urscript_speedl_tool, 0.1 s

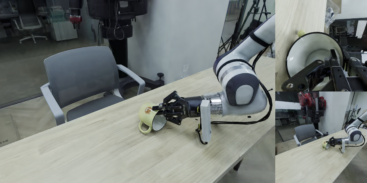R 64 386 524, -97 21 15, -20 -97 12, 12. Camera 473, -1 50 86, 100 1 0

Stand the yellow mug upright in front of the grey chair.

speedl(in_tool([-0.014, 0.117, -0.015, 0.27, 0.02, 0.57]), a=5)
rq_move(255)
